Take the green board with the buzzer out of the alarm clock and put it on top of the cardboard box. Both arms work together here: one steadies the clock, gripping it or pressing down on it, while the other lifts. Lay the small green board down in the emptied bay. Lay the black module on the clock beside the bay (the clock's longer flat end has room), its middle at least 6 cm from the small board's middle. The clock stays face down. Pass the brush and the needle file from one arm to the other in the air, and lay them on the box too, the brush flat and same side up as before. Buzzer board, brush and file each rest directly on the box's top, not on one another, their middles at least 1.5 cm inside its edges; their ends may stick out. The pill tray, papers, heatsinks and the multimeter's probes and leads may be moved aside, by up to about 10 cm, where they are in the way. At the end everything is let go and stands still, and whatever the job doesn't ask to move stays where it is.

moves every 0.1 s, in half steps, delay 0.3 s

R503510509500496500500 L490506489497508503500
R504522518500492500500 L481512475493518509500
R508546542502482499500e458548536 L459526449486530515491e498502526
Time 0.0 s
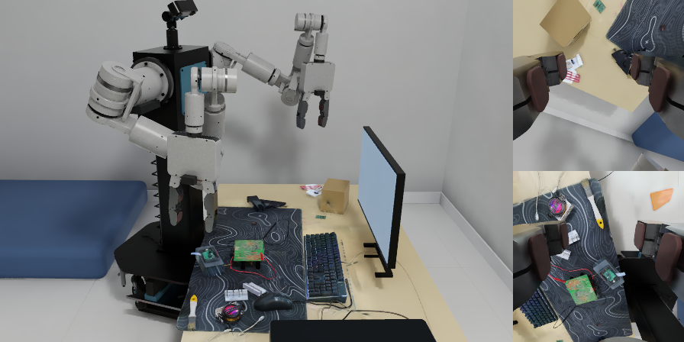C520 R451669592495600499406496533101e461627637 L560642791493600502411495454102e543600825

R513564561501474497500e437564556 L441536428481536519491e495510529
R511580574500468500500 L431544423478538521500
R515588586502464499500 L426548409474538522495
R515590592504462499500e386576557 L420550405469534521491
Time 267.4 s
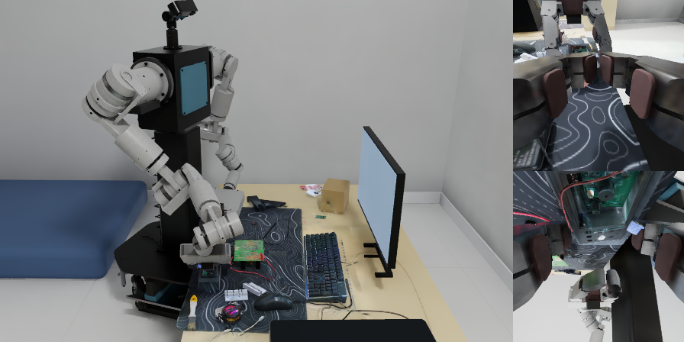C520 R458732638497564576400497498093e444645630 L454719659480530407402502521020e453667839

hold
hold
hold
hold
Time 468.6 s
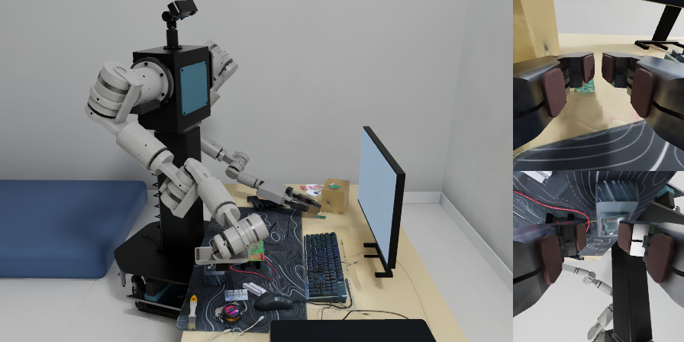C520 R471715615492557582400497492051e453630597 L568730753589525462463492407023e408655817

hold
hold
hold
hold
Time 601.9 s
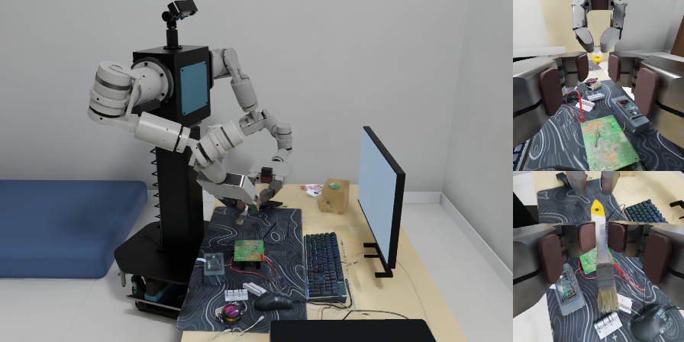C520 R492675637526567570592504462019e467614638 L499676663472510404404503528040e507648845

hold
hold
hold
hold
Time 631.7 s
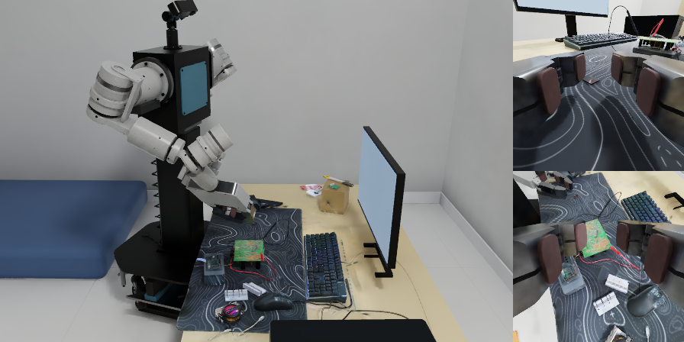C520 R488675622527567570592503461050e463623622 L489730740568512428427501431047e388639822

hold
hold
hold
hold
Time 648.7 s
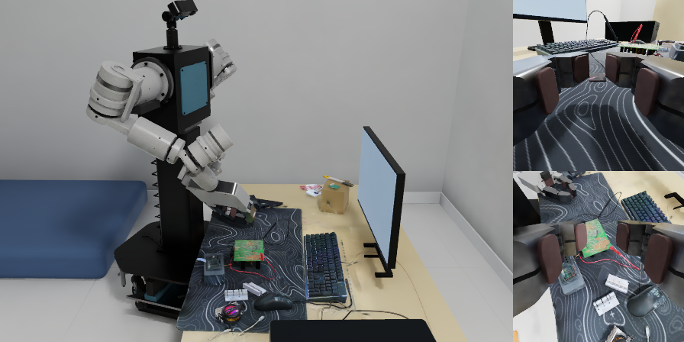C520 R488675622527567570592503461050e463623622 L490728723557508418418502443025e395646825

Le503502509
Le503502509
hold
hold
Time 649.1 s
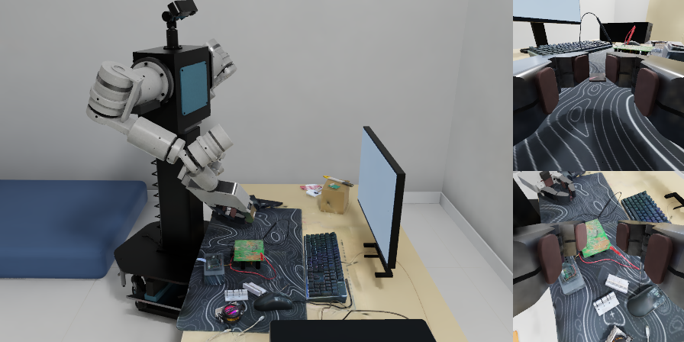C520 R488675622527567570592503461050e463623622 L489727721554508416416503446025e396646826

hold
L495498491498504501500
L490496482498510501500
L488494477500512500500
L487492475499514498500
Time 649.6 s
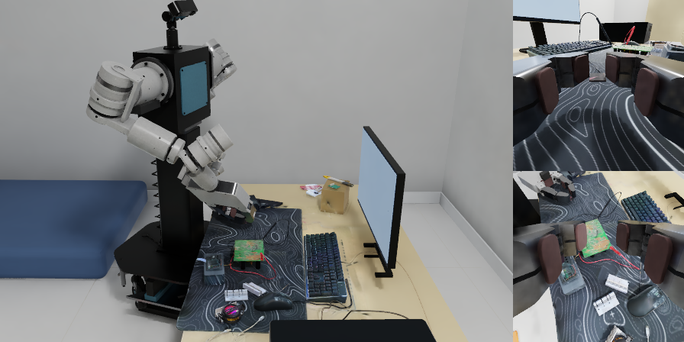C520 R488675622527567570592503461050e463623622 L489727720553507416415502447025e396646828

L484492472499514498500
L484492472499514498500
L484492472498514501500
L486492473498514501500e525514529
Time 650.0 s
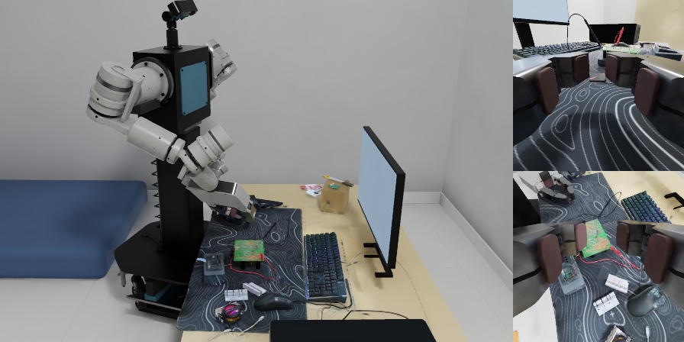C520 R488675622527567570592503461050e463623622 L486726716545507411411502455025e399648831

L486492473499514498500e527514529
L482492472499514498500
L484492472499514498500
L486494473500514500500
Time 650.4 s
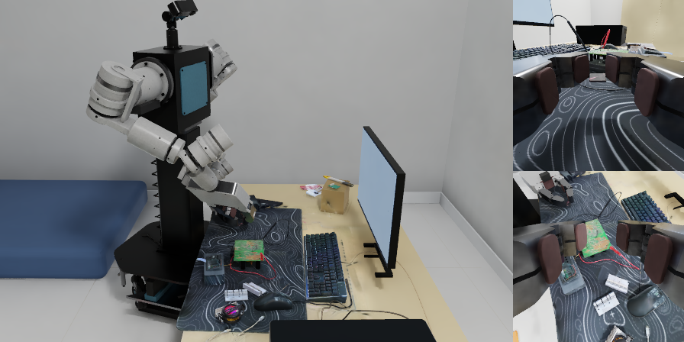C520 R488675622527567570592503461050e463623622 L483724710536506407407502464025e403650835

L486494471498512501500
L483494470497512499500
L485496469500512500500
L486496467500512500500
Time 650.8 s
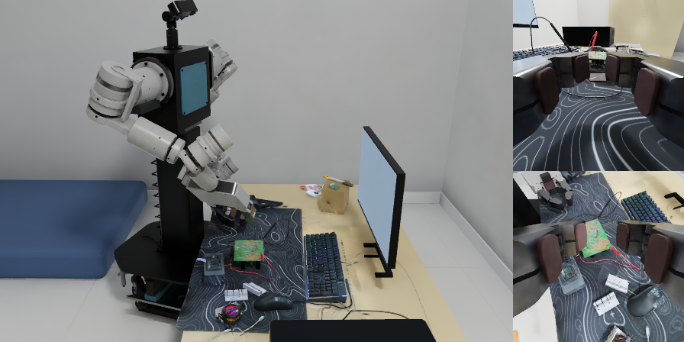C520 R488675622527567570592503461050e463623622 L479723704527505404404502473025e408653838

L484496465499512498500
L486498467500510500500
L486498467500510500500
L486498465500510500500
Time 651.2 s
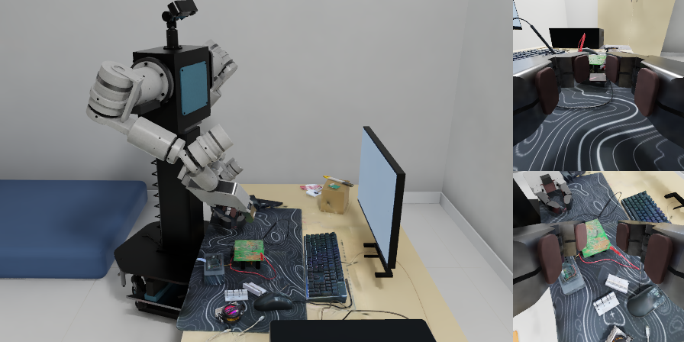C520 R488675622527567570592503461050e463623622 L476722697518505402402502482025e413656839

L487498464500510500500
L486500465500510500500
L486500467499510498500
L486498467500510500500
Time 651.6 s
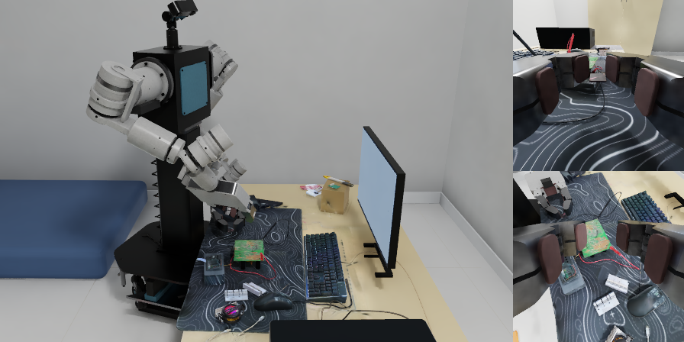C520 R488675622527567570592503461050e463623622 L473722690511505401401502489025e418659838

L486498467500508500500
L486500465500506500500e514508478
L487500469500506500500
L490498472
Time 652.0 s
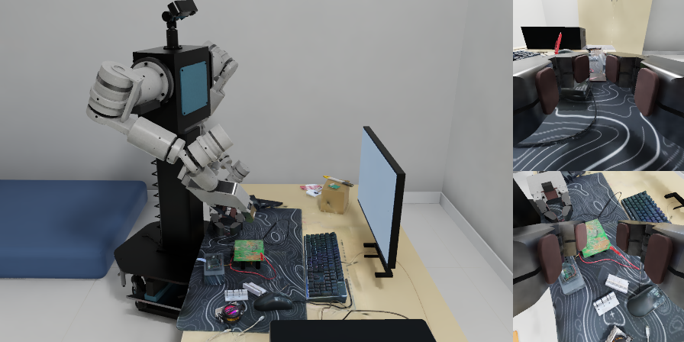C520 R488675622527567570592503461050e463623622 L470722683504505400400502496025e423661836

L491500474500504500500
L489500474
L489500474502502499500
L488500472
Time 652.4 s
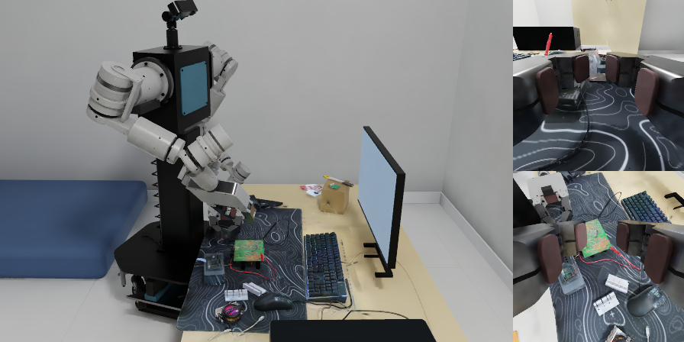C520 R488675622527567570592503461050e463623622 L467722677500505400400503500025e425663832

L488498472502502499500
L491498474
L489498474
L489500474503500501500
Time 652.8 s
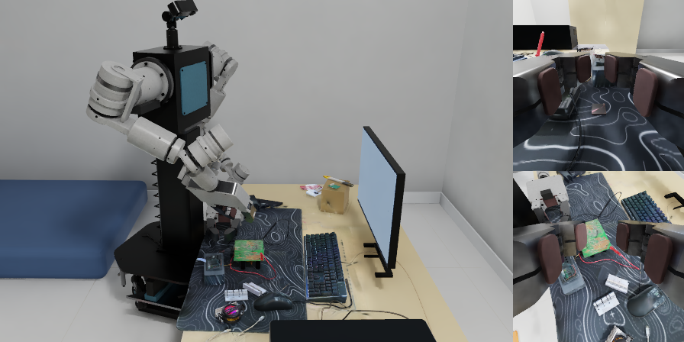C520 R488675622527567570592503461050e463623622 L465723671499507400400503501024e426663830

L488500472e510504499
L488500472e512504498
L487502475502502499500
L489500474
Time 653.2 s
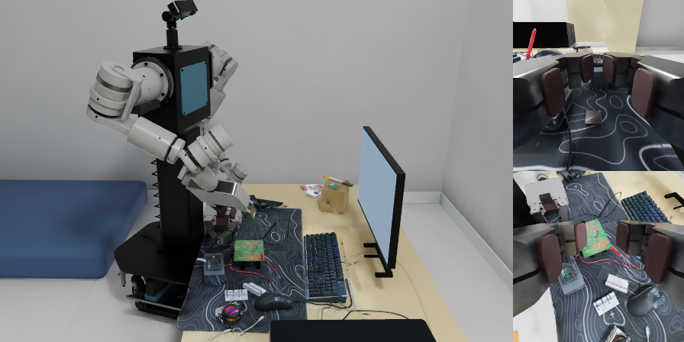C520 R488675622527567570592503461050e463623622 L463723666499508400400502502024e426664827

L489498474
L491500474503500501500
L489502474
L488498472
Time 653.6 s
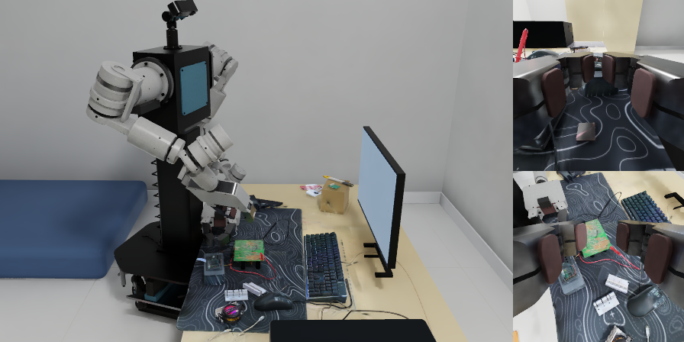C520 R488675622527567570592503461050e463623622 L461723660498509400400503502025e428664826

L490498476502500499500e512504498
L491500480e515504505
L492500490
hold
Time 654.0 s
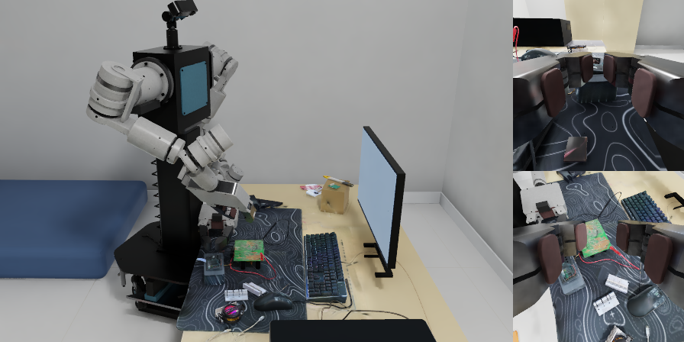C520 R488675622527567570592503461050e463623622 L459723655498511401400502502026e428665823

hold
hold
hold
hold
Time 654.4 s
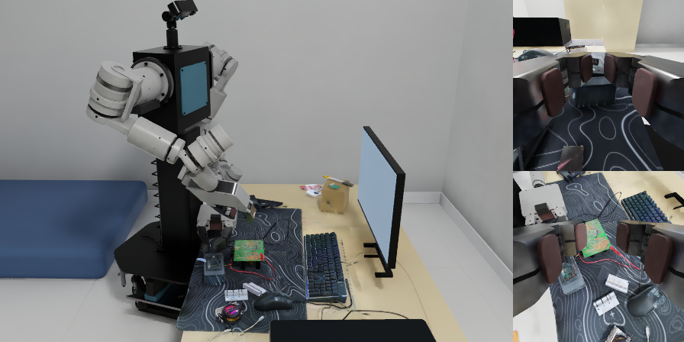C520 R488675622527567570592503461050e463623622 L458723653498511401400502502026e429665823

hold
hold
hold
hold
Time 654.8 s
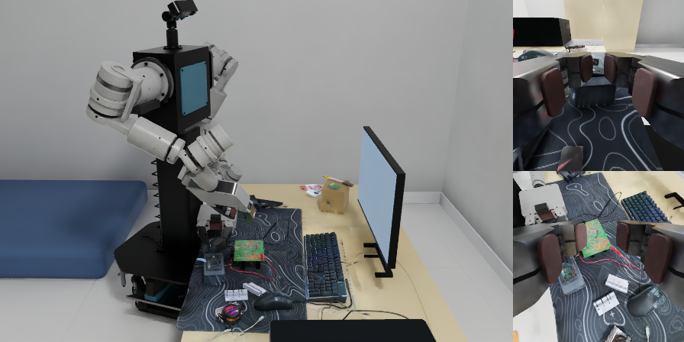C520 R488675622527567570592503461050e463623622 L458723653498511401400502502025e429665823

hold
hold
hold
hold
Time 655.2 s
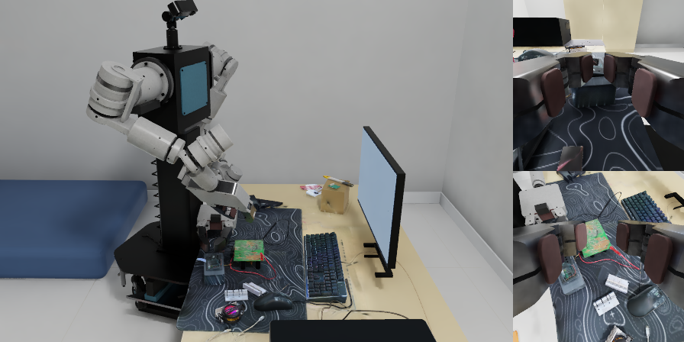C520 R488675622527567570592503461050e463623622 L458723653498511401400502502024e429665823

hold
hold
hold
hold
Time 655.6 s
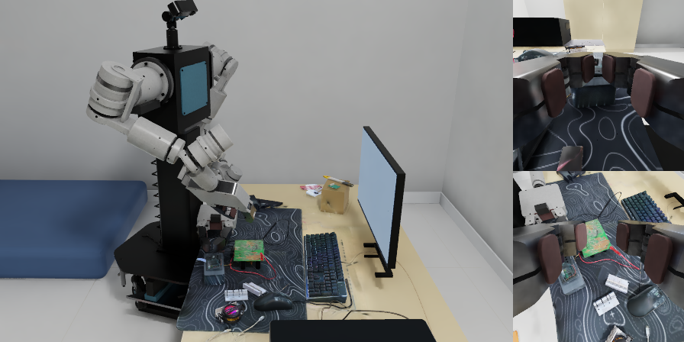C520 R488675622527567570592503461050e463623622 L458723653498511401400502502024e429665823

hold
hold
hold
hold
